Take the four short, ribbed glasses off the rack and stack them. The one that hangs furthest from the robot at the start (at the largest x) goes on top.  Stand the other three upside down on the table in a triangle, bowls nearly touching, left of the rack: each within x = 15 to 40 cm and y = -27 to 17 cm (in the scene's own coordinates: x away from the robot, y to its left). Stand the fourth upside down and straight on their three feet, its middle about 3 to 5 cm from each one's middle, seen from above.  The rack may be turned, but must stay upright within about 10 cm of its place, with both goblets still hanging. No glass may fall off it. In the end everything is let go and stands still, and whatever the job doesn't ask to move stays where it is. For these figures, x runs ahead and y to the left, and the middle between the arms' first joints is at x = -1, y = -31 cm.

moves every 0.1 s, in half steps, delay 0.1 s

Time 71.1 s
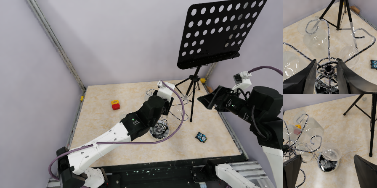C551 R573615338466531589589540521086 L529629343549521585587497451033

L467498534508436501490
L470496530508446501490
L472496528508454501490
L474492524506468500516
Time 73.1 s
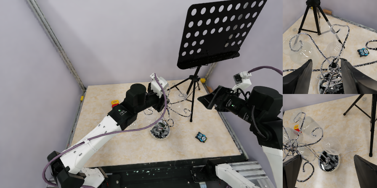C551 R573615338466531589589540521086 L528624343583517554555499416048

L514526497500558500500
L512524503500546500500
L509524511500532500500
L509522517498522502500
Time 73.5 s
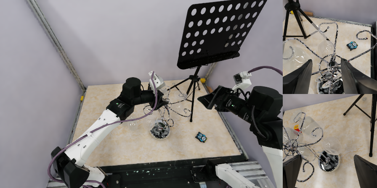C551 R573615338466531589589540521086 L529625343594516530530498405048

L508522523498514502500
L506522523498506502500
L504526522
L505528520
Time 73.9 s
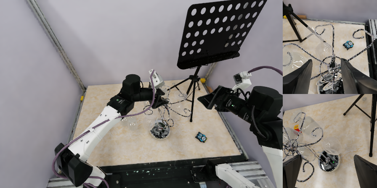C551 R573615338466531589589540521086 L530624343596516523524499403048

L503528520
L502528522496496504500
L502528522496496504500
L502526522496496502500
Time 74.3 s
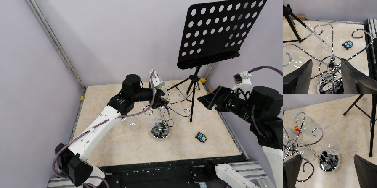C551 R573615338466531589589540521086 L530625343596516522523499403048

L503520518
L501508510
L500502504
hold
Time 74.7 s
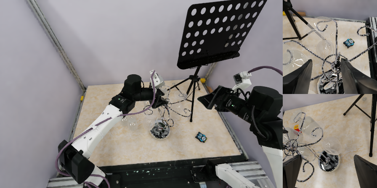C551 R573615338466531589589540521086 L530628345596517523524498403048

hold
L500504500
L498504500
hold
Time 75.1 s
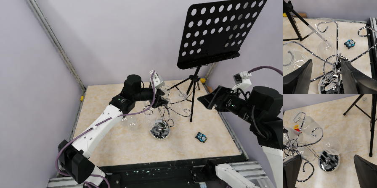C551 R573615338466531589589540521086 L530628346596517523524499403048

hold
hold
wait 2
L503492486500498500500
L510488473500496498500
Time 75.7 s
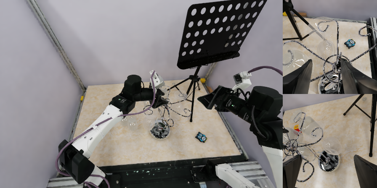C551 R573615338466531589589540521086 L530628346596517524524498403048

L513488465
L515486461
L512486477502502498500
L506488494
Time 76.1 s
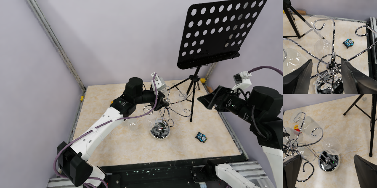C551 R573615338466531589589540521086 L531629343595518525526497404048

L504490500
L504490500
L504490498504504500491
L504490498504504500491
L504490498504504500493
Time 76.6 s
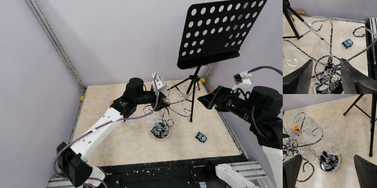C551 R573615338466531589589540521086 L532629342595518525526497403043

L504490498
L504490498
L504492498
L504496498502504500469
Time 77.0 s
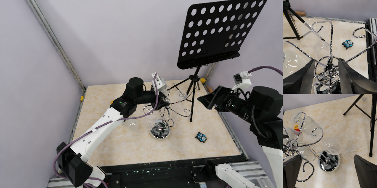C551 R573615338466531589589540521086 L532628343595517525526497403040

L502502498500502500469
L502506498498502502477
L502506500
L500506500
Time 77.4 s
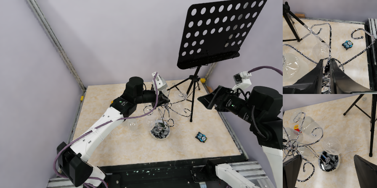C551 R573615338466531589589540521086 L532627342596517524524498403011

L500506500
L497504512498486500500
L494504522500474500500
L490504525500462500500
L484504533500450500500
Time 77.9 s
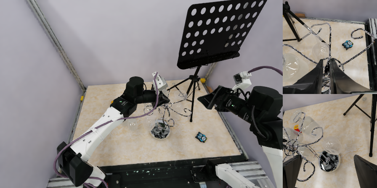C551 R573615338466531589589540521086 L533627342595517525526498403011

L478504530500444500500
L474506528498440500500
L470506526496438498500
L468506522496436498500
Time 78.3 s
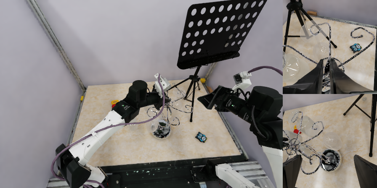C551 R573615338466531589589540521086 L533627344589517541542501409010

L464508519496436498500
L465508517496438498500
L465512517494438498500
L469512518494440498500
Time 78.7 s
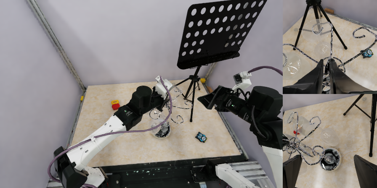C551 R573615338466531589589540521086 L532627345577518561562502421010

L473512516494440498500
L473514516494440498500
L473514514494440498491
L473514514494440498490
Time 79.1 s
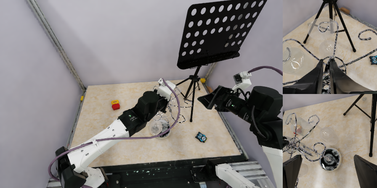C551 R573615338466531589589540521086 L531627345562518576577503436010

L473514512496440498491
L473516510496442498491
L471516508496442498491
L471516506496442496491
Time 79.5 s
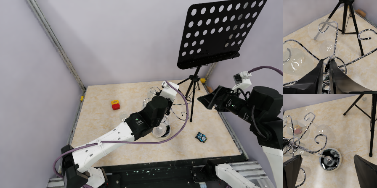C551 R573615338466531589589540521086 L530627345545517588589505454010

L472516504496442496492
L472516502496442496492
L474518498496442496492
L476518496496444496492
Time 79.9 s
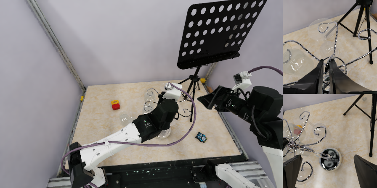C551 R573615338466531589589540521086 L529627345525516596596506474009

L478516494496450496492
L482516495498454496492
L486516493498464496492
L490514493498470496492
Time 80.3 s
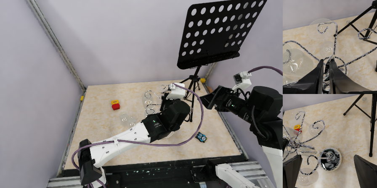C551 R573615338466531589589540521086 L529627345506516598600506493009

L494510496498484496540
L498506496498494496540
L502504496498500496535
L504496498
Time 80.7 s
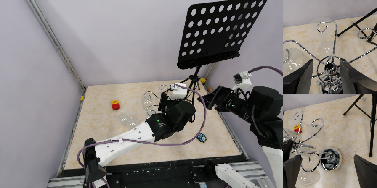C551 R573615338466531589589540521086 L529628345500517599600506499047

L499476488506500494500
L492454479515500491500
L490450471519502491509
L487450463519502489509
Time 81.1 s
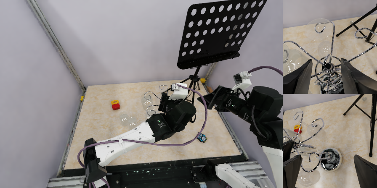C551 R573615338466531589589540521086 L531627344502515599600506497049

L478454470515500489507
L473456482511496489500
L473466490509494489500
L475478492507494492500
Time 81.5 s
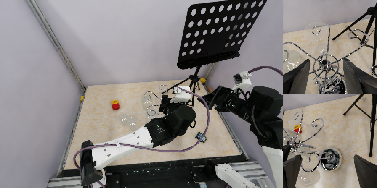C551 R573615338466531589589540521086 L532623341506510599600504494056

L477484492504494494500
L476484494504494494500
L478482494504494494500
L484484495502496494500
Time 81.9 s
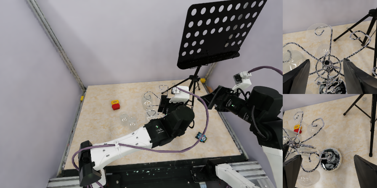C551 R573615338466531589589540521086 L530622340504508600600503496056

L492494497
hold
L506510500
L508510501
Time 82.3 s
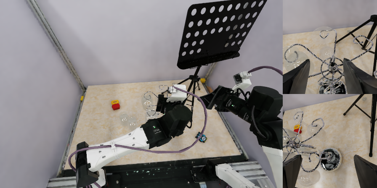C551 R573615338466531589589540521086 L528620340503507600600501497056

L506508500
L506508500
L506508500
L506508500
L506508500
L506508500
L508498503500518498500
L510486505502534494500
L508480507505542490500
L500458506507540484500
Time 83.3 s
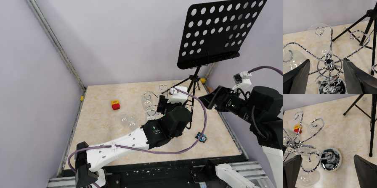C551 R573615338466531589589540521086 L530623340511509599599503489056

L481434509512544479500
L473426506514550477500
L464436505518558479508
L462436501520562479508
